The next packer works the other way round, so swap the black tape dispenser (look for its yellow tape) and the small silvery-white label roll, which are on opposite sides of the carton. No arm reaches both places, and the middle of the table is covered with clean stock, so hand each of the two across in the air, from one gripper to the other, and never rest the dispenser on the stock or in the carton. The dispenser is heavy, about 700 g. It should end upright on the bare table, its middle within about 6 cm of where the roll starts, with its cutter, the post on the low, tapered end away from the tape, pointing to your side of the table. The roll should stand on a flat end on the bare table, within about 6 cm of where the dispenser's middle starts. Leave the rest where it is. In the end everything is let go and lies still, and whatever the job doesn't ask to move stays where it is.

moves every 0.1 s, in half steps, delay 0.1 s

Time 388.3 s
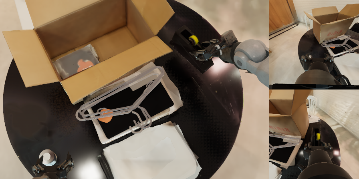C568 R565791414458576549576500565059e646696308 L437782301488571570599501516088e402685185

R490528544501510498490 L481522498500488500500
R492534555498514499490 L474530500502484501500
R491536566498514499490 L471540496500482500500
R490524544500508500490 L480528496498488499500
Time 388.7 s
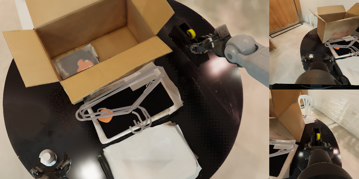C568 R563798426463577553582500557059e637699316 L432788301480570568596501528088e401687189

R487526545501508498490 L479530498500492500500e498518506
R486536553500510500490 L472538499502492501500e499524508
R485540561501510498490 L469548496500490500500
R486530542 L477534499500492500500
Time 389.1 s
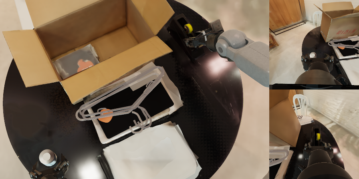C568 R561804436467577555586500551059e627702323 L427795300476570567594500533088e401690191

R485528530 L483528499
R486526529500502500490 L483526499
R491526527 L484524497
R491522522 L486522496
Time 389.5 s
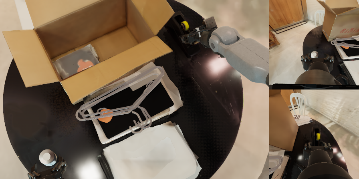C568 R559809442468577555587500549059e619706327 L425800299475570567594500535088e400692193

R492516518 L490518498
R496514516 L492514499
R497510512 L494510499
R498510510 L494510499
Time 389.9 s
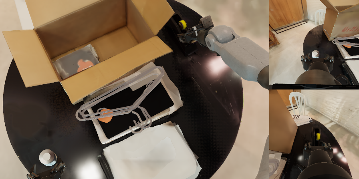C568 R557812445468577555587500550059e614708329 L423803299475570566594500535088e400693194

R498508510500502500490 L494510499
R498510510 L494510499500498500500
R498508510 L494510499
R501506507 L496506500
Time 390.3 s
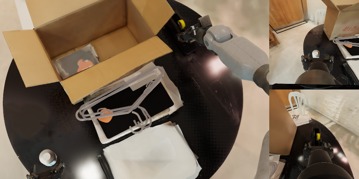C568 R556813446469577555587501549059e612709330 L423805299475570566593500536088e400694194

R503502503 L497502501
R504500502 Le501508494
R504500502 Le501508494
R504500502 L496500500
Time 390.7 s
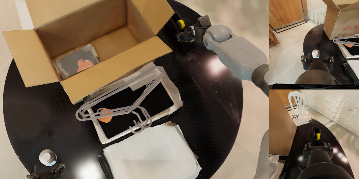C568 R556814447469577555587501549059e611710330 L423806299475571566594500535088e400694194

R504500502 L496498500
R504500502
hold
hold
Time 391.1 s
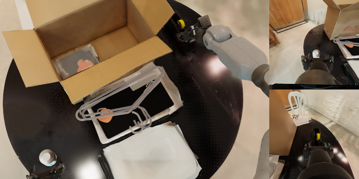C568 R556814447469577556587500549059e611710330 L422805299475570566593500536088e400695194

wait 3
L499506502
L498510504
L499512508
R503502499 L499512508
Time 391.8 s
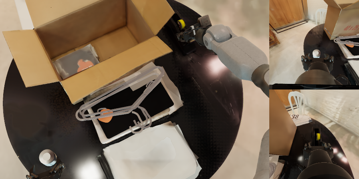C568 R556814447469577556587500549059e611710330 L422807299474570566593500536088e400695195

L499512508
L498512506
R498502499 L498510506
L498512506
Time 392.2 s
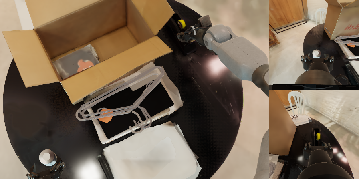C568 R556814447469577556587500549059e611710330 L421809300474570566593500536088e400696197

R500502500 L499512508
R500502500 L499512508
L497512507
R498504499 L498512506
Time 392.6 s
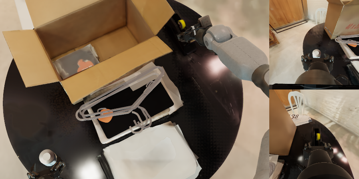C568 R557814447469577556587500549059e611710330 L421812302475570566593500536088e400697199

L498512506
L499510506
L499510508
L499512508
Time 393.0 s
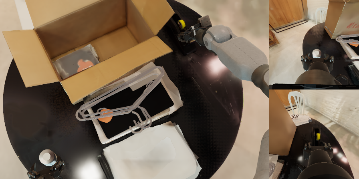C568 R556814447469577556587500549059e611710330 L420813302474571566593500536088e400698201

R501502498 L497512507
R501504498 L498512506
L498512506
L499512506
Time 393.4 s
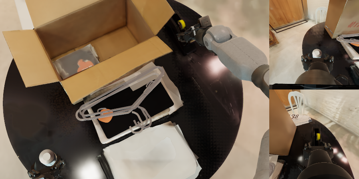C568 R556814447469577556587500549059e611710330 L420816304475570566593500536088e401699203

L499512508
L499512508
L497512507e501514503
R500504500 L498512506e502514501
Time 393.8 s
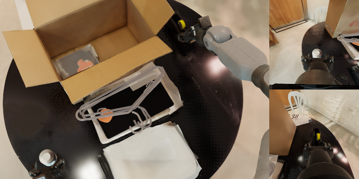C568 R556814447469577556587500549059e611710330 L419818305475570566593500536088e401701205

L498512506
R500500500 L500500500
L500500500
hold
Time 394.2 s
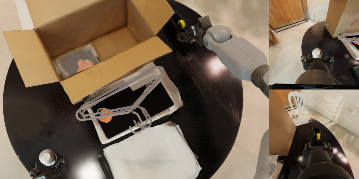C568 R556814447469577556587500549059e610710330 L419820305474570566593500536088e401702205

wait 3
R500500500500500500531 L502500501500500500460
R500500500500500500531 L502500501500500500460
R500500500500500500527 L500500500500500500460
R501504498500500500509 L500500500500500500460
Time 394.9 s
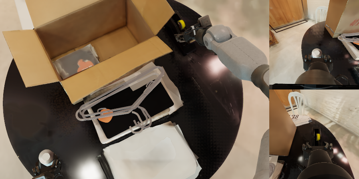C568 R556814447468577556587500549088e610710330 L419820305475570566593500536058e401702205

R501504498 L500500500500500500460
R501504498 L500500500500500500460
L500500500500500500460
L500500500
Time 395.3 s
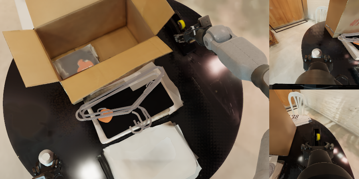C568 R556814447468577556587500549089e613709329 L419820305475570566593500536058e401701205

R509480484 L494478508
R517460470 L488454519
R527444462 L477448543
R533442458 L473458558
R531444457 L465464561
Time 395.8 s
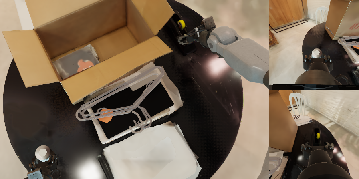C568 R560806440469577556587500549089e622705325 L416813311475571566593500536058e401699205

R537456453 L459476565e503506519
R541466446 L458486569e504514526
R547474442 L457496564
R547476442 L457496564
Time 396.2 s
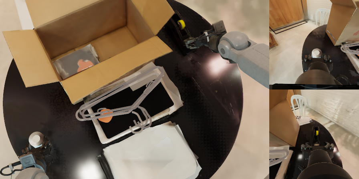C568 R566800431468577556587500549089e634700318 L409810322475571566594500535058e401700210

R549480442 L455496564
R549482441 L455496564
R533490464 L455496564
R514496487 L455496565e511524535
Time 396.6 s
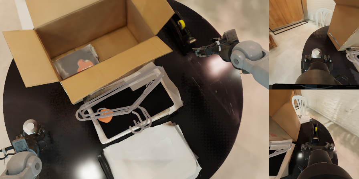C568 R575796419468576556587501549089e645698309 L401810336475571566594500535058e403702219

L455496564e512526533
L454496563
L455496565
L454494563
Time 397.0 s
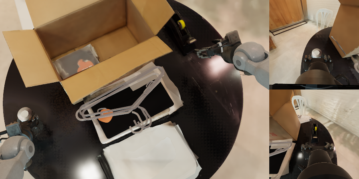C568 R575796419468576556587501549089e646697308 L394810347475571566594500535058e406705226

L455504559
L458512552
L464514543e526534537
L472508529e518528523
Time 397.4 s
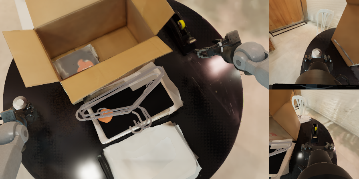C568 R575796419468577556587501549089e646697308 L387813360475571566594500535058e411709237

L481512520
L487520514
Re496490505 L491520511
Re496490505 L492514509
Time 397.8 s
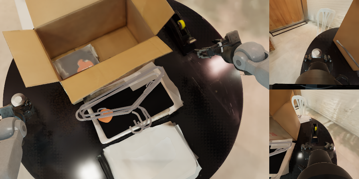C568 R576796419469577556587500548089e646697308 L385816363475571566593500536058e414713241

R497496503 L492510508
R495498502 L493510506
L495510507
L494508508
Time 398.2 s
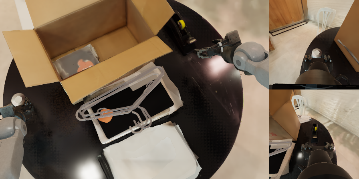C568 R575796419468577556587500549089e645696308 L384818364475571566593500536058e416715243

L495508507
L494504504
hold
hold
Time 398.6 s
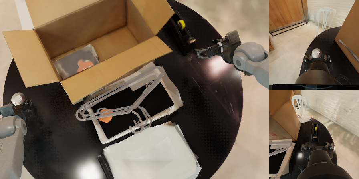C568 R575796419468577556587500549089e645696308 L383820365475570566593500536058e417717244

hold
hold
L502500501498500499533
L502500501498500499533
L500498500500500500528
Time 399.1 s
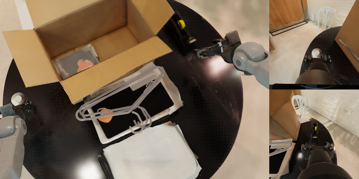C568 R575796419468577556587500549089e645696308 L383820365475571566593500536079e417717244

L498498499500500500510
hold
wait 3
L505478487
L512458472
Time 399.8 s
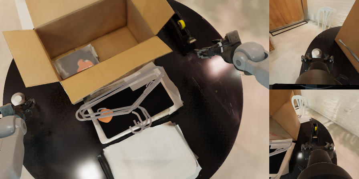C568 R575796419468577556587500549089e645696308 L383819364475571566593500536089e416716243

L519430460
L534418451
L536410450
L541412450e464464415
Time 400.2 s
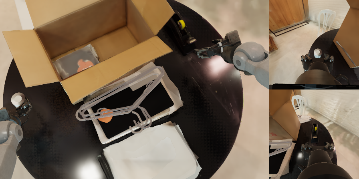C568 R575796419468577556587500549089e645696308 L385803354473571565593501537089e408706230

L529448473e482488446
L519482497
L510500502
L504502500
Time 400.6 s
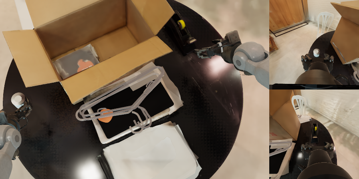C568 R575796419468577556587500549089e645696308 L388796350474571566593500536089e404702222

hold
hold
hold
hold
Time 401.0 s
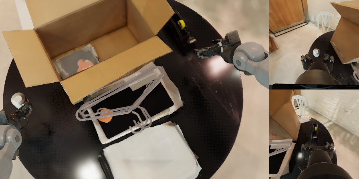C568 R575796419468577556587500549089e645696308 L388796350475571566593500536089e404702222

hold
hold
hold
hold
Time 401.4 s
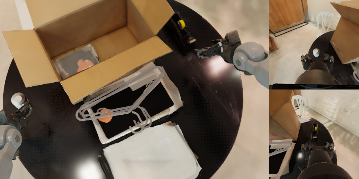C568 R575796419468577556587500549089e645696308 L389796350475571566593500536089e404702222

hold
hold
hold
hold
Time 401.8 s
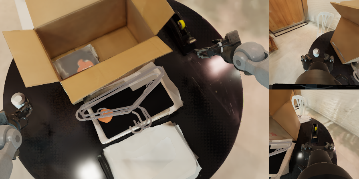C568 R575796419468577556587500549089e645696308 L389796350475571566593500536089e404702222

done
